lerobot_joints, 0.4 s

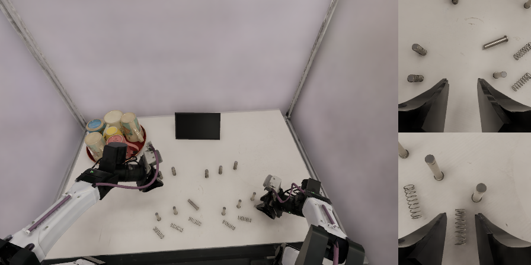R joints -29 69 28 -40 -59 -78, 217 -279 57, 50 70 -50, 81 -58 0, 36. L joints -20 76 56 -22 39 29, 287 101 167, 28 -78 -56, -94 -35 2, 36. Camera -105 -46 859, 66 -1 -75, -5 -100 -3
{"right_j1.pos": -28.9, "right_j2.pos": 68.7, "right_j3.pos": 28.5, "right_j4.pos": -39.6, "right_j5.pos": -58.8, "right_j6.pos": -77.5, "right_grip.pos": 42, "left_j1.pos": -20.3, "left_j2.pos": 76.0, "left_j3.pos": 56.0, "left_j4.pos": -22.4, "left_j5.pos": 39.1, "left_j6.pos": 29.3, "left_grip.pos": 42}

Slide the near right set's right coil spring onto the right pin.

{"right_j1.pos": -28.6, "right_j2.pos": 70.9, "right_j3.pos": 26.5, "right_j4.pos": -35.6, "right_j5.pos": -58.4, "right_j6.pos": -76.7, "right_grip.pos": 41, "left_j1.pos": -20.3, "left_j2.pos": 76.0, "left_j3.pos": 56.1, "left_j4.pos": -22.4, "left_j5.pos": 39.1, "left_j6.pos": 29.3, "left_grip.pos": 42}
